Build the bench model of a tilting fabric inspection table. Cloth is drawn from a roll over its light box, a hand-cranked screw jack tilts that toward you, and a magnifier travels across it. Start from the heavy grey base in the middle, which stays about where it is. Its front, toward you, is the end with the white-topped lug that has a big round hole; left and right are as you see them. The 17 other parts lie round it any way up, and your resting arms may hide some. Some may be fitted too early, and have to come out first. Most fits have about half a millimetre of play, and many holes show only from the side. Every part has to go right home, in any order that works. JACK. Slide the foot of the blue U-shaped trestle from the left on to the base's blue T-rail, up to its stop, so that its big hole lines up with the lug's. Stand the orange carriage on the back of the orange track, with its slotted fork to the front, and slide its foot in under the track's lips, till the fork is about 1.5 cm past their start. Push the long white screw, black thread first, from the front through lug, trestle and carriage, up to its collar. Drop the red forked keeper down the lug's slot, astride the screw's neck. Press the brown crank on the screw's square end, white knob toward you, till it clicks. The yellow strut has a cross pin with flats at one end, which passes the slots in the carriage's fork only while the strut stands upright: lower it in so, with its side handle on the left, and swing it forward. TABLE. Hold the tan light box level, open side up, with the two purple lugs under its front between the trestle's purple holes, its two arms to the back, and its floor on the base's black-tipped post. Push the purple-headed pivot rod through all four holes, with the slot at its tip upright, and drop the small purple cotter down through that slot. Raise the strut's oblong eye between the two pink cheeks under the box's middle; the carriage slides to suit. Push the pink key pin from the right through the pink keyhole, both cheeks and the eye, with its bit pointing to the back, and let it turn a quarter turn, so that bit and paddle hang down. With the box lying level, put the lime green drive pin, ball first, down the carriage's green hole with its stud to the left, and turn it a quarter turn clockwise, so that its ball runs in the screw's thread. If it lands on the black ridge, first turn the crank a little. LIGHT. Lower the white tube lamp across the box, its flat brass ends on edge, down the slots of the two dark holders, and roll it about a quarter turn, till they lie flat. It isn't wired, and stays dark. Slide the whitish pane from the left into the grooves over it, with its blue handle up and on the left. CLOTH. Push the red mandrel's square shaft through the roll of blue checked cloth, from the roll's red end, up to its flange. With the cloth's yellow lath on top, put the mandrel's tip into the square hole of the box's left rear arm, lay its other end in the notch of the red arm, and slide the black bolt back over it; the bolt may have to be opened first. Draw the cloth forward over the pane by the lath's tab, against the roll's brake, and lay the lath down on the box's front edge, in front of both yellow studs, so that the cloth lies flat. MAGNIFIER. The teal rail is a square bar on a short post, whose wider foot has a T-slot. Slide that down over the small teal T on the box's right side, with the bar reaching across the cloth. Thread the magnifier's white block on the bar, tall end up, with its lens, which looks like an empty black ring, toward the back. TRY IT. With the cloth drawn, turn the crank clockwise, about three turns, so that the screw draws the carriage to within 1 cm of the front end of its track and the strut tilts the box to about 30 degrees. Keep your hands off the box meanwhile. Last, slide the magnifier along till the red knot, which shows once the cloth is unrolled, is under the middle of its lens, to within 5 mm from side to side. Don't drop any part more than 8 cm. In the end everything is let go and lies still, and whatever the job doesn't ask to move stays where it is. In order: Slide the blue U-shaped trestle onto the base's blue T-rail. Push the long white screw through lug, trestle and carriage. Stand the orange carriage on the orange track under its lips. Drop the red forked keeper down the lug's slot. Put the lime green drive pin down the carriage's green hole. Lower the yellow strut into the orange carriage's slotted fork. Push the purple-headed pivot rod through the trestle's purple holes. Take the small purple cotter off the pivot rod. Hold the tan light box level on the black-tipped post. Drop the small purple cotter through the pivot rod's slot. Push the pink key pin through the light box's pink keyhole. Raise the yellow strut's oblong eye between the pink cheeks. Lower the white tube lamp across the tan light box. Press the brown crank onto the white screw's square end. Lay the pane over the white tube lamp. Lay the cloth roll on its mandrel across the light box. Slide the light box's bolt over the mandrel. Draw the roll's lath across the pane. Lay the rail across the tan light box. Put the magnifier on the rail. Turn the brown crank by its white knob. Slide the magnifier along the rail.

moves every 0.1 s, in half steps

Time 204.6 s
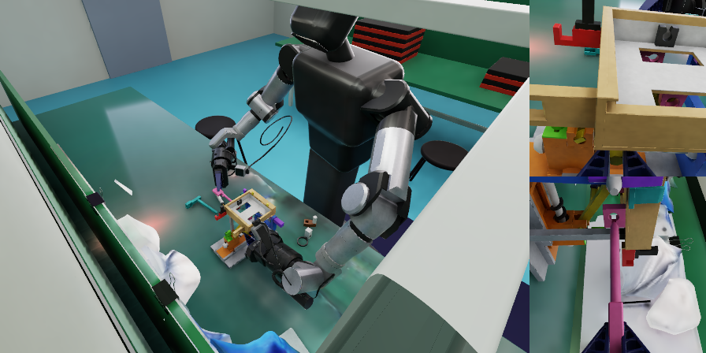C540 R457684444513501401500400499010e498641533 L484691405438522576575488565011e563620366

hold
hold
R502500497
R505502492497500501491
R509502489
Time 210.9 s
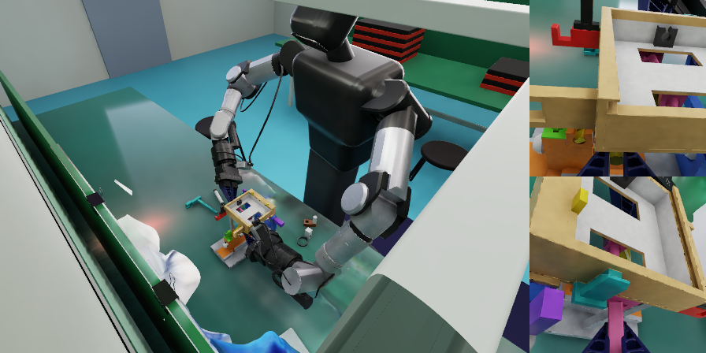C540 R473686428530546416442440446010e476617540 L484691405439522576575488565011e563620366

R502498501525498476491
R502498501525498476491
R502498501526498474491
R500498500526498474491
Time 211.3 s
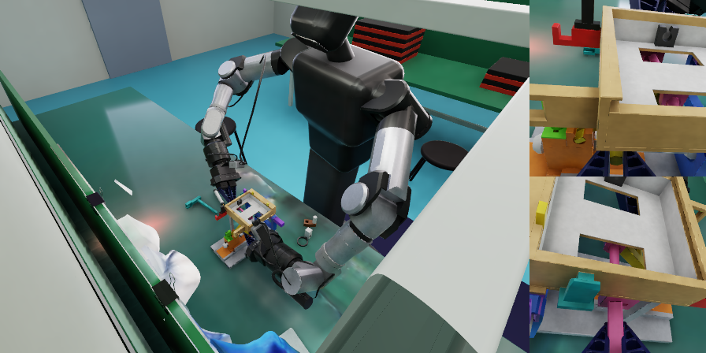C540 R473686428541554427432464436010e470610532 L484691405439522576575488564011e563620366

R500498500523500475491
R500498500524500473491
R500498500526500474491
R500498500526500474491
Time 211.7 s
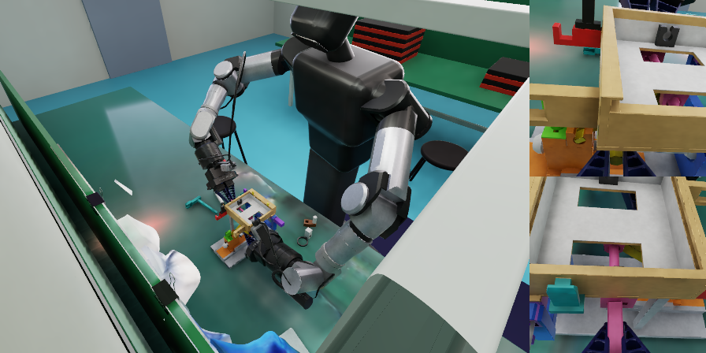C540 R474686429552558438428491431010e467607523 L484691405439522576575488564011e563620366

R498498499514500485491
hold
hold
hold
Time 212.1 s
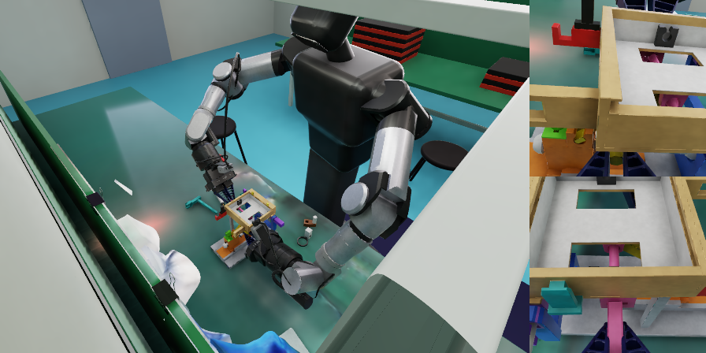C540 R474686429554559440428496431010e466607519 L484691405439522576575488565011e563620366

hold
R500498500498500499519 L500500500500500500520
R500498500498500499519 L500500500500500500520
R499502502500500500514 L500500500500500500515
R501504503
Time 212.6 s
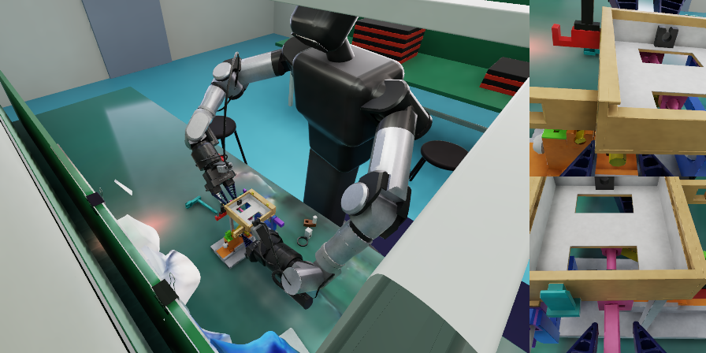C540 R473685428554558439428496431027e466607519 L484691405439522576575488565030e563620366

R501504503
R501502503
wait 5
R490496512 L512496489
R481490523 L523492479
R465484537503504499500 L541496462498496499500
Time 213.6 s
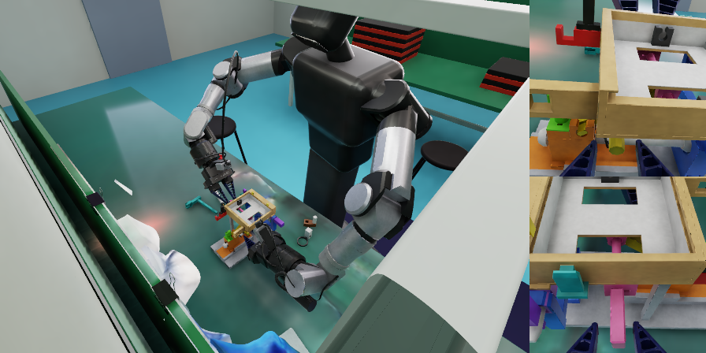C540 R471685432555558440428496431027e466606521 L487690402438522575575488565030e565618364

R457482546 L554498456497494498500
R465488532 L539500468
R471506534508506503500 L528510482495488497540
R472518548512510503500 L532520487490480496540
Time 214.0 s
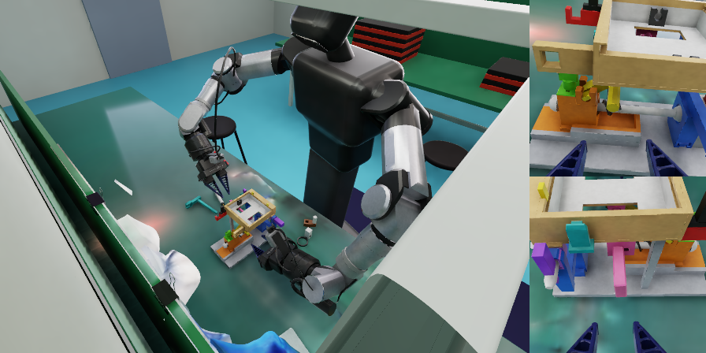C540 R464684441552561441426499433027e466604525 L494692395433527569570490571055e574614359

R466524557514510504500 L539522487492480495525e569486480
R470526559515510502500 L542520494492480495506e568488486
R467524560517510504500 L544522490487478494500
R467524560517510504500 L548524495488482492500
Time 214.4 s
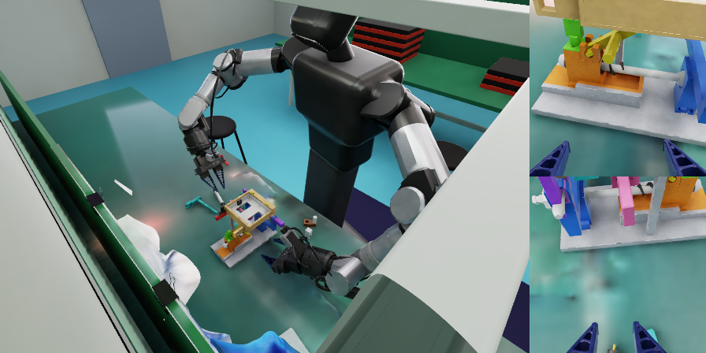C540 R458689453547569445421504438027e466601530 L503697393425536556558495581070e587611356

R467522555515510502500 L553518503486486491500
R465524558515510502500 L560514507483490489500
R465526558515510502500 L559510511483492489500
R465524558517512504500 L554502520483496489500
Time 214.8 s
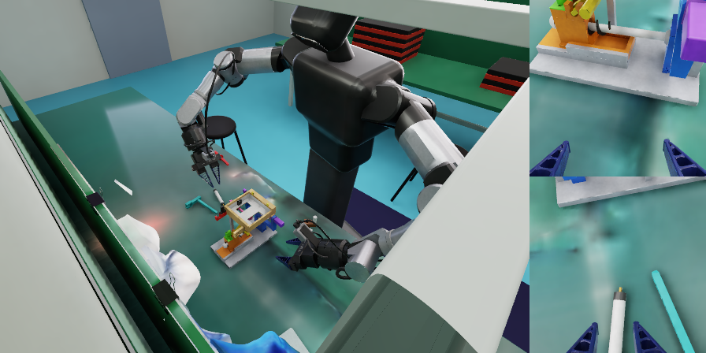C540 R451694465542576450417509445027e466601532 L515701394425548545553503585070e600606355

R467524560517512504500 L554494527483502487500
R466524557514510504500 L551490528483504487500
R477540544512508503500 L551484535481510485500
R486554534513508501500 L554480542480514483500
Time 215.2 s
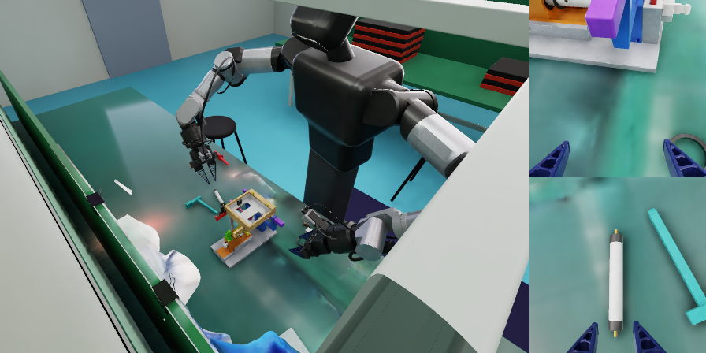C540 R446701476537582456413513452027e467601533 L527699400434563540558510581070e610600356

R496542517509506501500 L533480530488510490500
R497514505 L528478530490514489500
L537474535485522483500
L529468540489528484500
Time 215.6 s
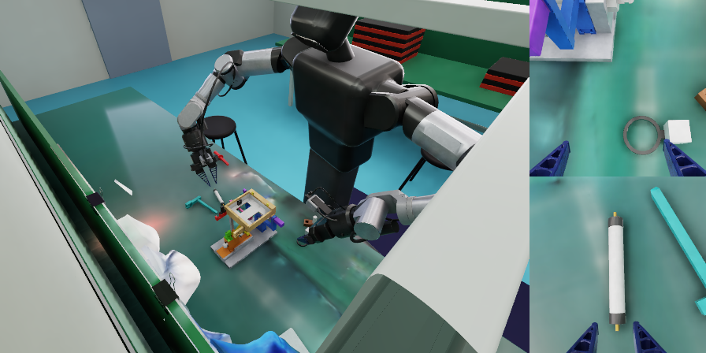C540 R446705477536583457413514453027e467603531 L534695407447574542570510571070e613596356

L519470538494530484500
L508480524499534487500e454478483
L499484521505534492500e455490485
L494496510511534493500
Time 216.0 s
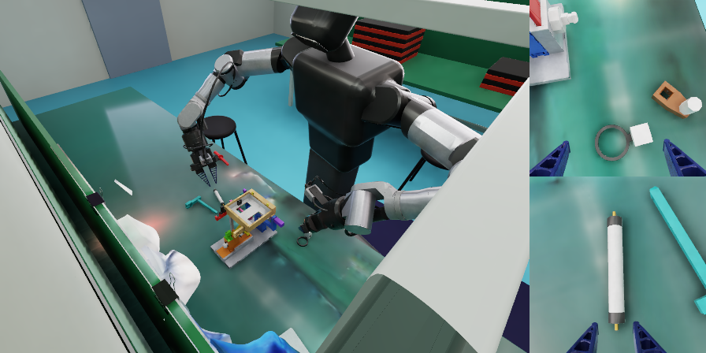C540 R445705477536583457412514454027e467603531 L537691414465577554585502552070e604592353

L491504506514534497500
L497512505515534498500
L495514504514530500500
L503518507513530501500
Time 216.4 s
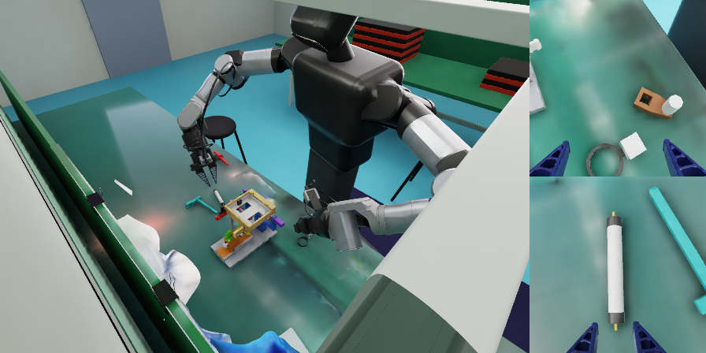C540 R445705477535583457412513454027e467603531 L537693417482570569596497528070e598600353

L510520511513532501500
L515520514512532500500
L514518516511532502500
L511516516511532505500
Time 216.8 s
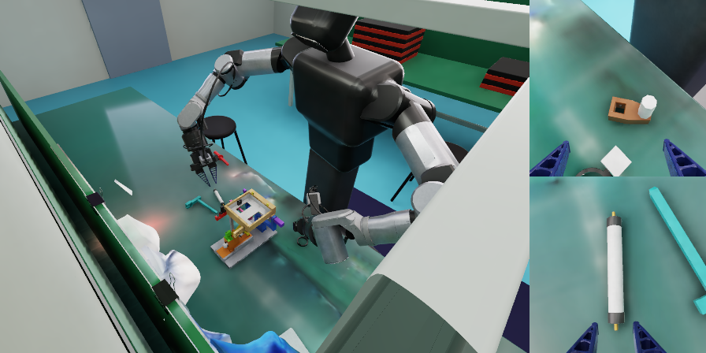C540 R445705477535583457412513454027e467603531 L541697421500563578600497502070e591609355

L511516516511530505500
L508518514508520503500
L504520512503510502500
L504518509502506501500
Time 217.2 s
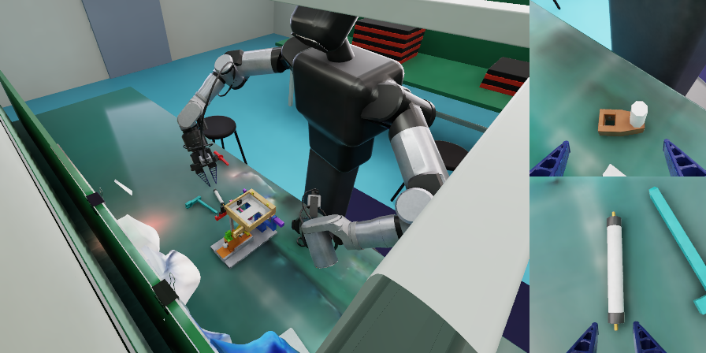C540 R445705477535583457412513454027e467603531 L543700424509559580599500489070e586615358

L504514509501506498500
L503512507
L501510506502504501500
L502510504
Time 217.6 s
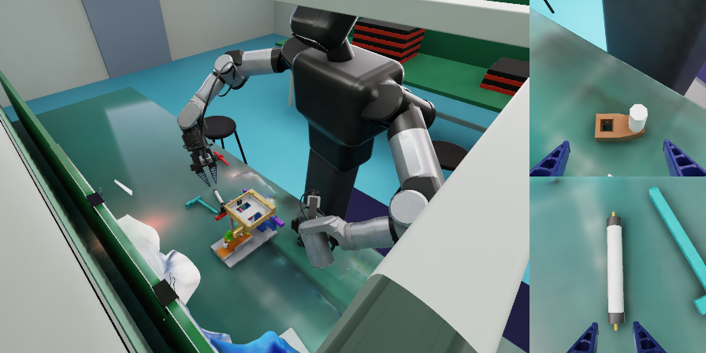C540 R445705477535583457412513454027e467603531 L543702426512558581599500485070e584618359

L504508505
L504510505500502500500
L504508505
L502504501
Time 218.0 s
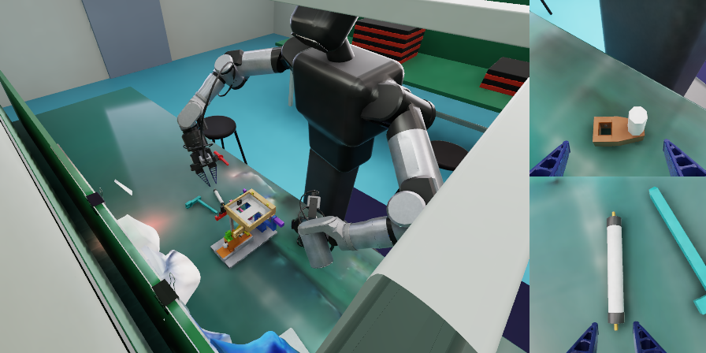C540 R445705477535583457412513454027e467603531 L543704427513558581599500484070e584619360

hold
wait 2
R507516493 L505516508
R511528486 L505528515
R516530486 L505528518
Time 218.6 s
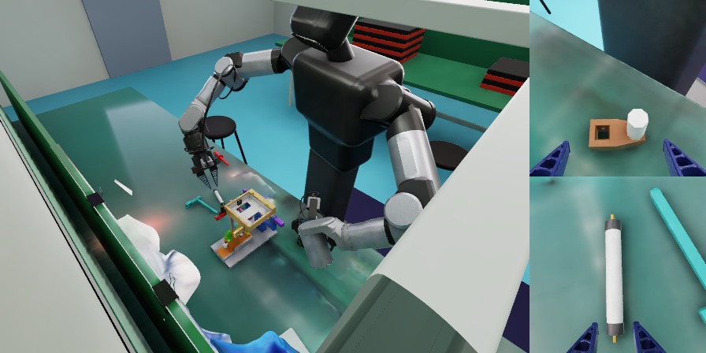C540 R447708475535583457412513454027e467605530 L544707429513558581599500484070e583621361

R508518495 L502516508
R508516495 L503514507
R507516493 L502516508
R510516492 L504514509
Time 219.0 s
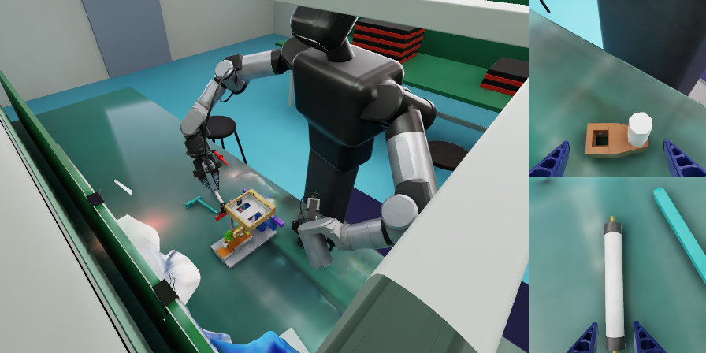C540 R448711474535583457412513454027e468607528 L544710431513558581599500484070e583623363

R505514496 L501512506
R507512497 L501512506
R507510497 L501510506
R508510495 L501510506
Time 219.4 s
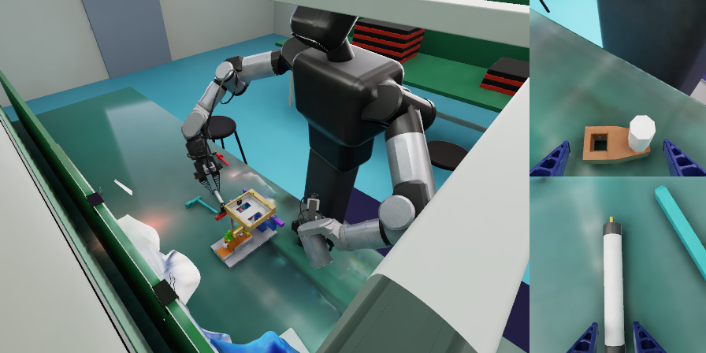C540 R449713473535583457412513454027e468609528 L545712432513558581599500484070e582625364

R506512494 L501510506
R505510496 L502508504
R503504499500500500473 L502504501500502500460
R502502501500500500473 L501502498500502500460
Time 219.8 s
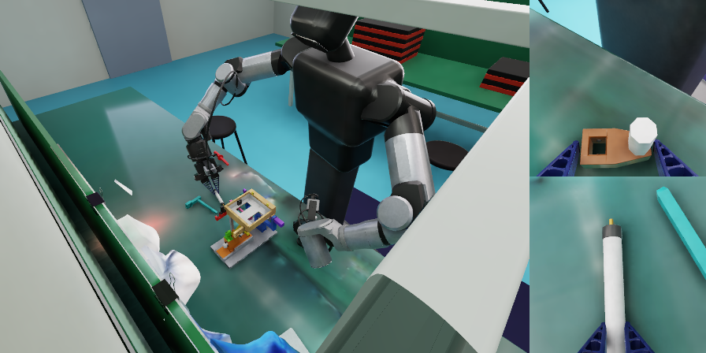C540 R449714472535583457412513454014e468610527 L545713433513557581599500483051e582626364

R502502501500500500486 L501500498500500500460
R502502501500500500487 L498500499500500500460
R502502501501500498487 L498500499500500500460
R502502501501500498487 L498500499500500500460
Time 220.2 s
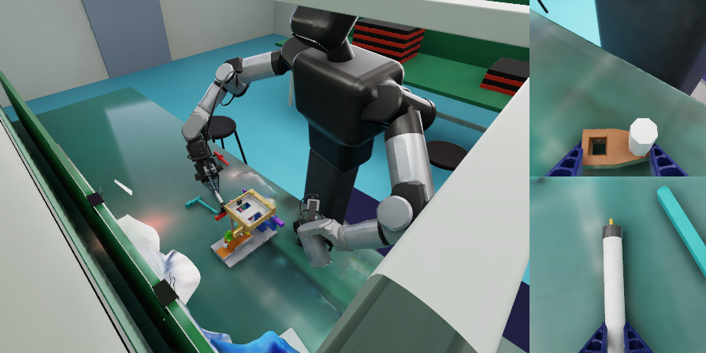C540 R449714472535583457412514454013e468609527 L545713433514557581599500483046e582625364

hold
hold
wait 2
R502478501 L500476500
R502456501 L500454500
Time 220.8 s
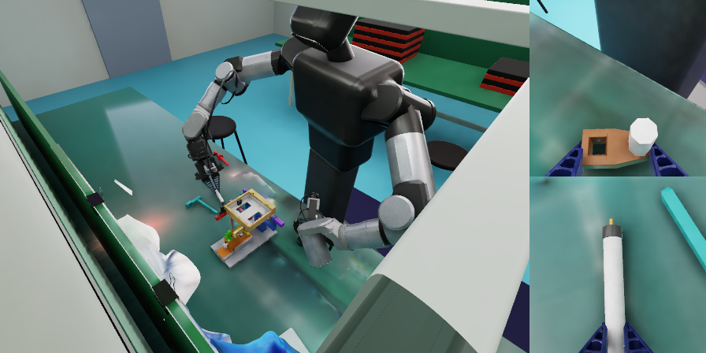C540 R449712473536583457412514454013e468607528 L545710433514557581599499483046e584623363

R516426489497494501490 L496440507499496516490
R538410481496488500490 L491436514498490529490
R543418473497486498490 L501450517498490525490
R538434470499486497490 L502468515498490522490
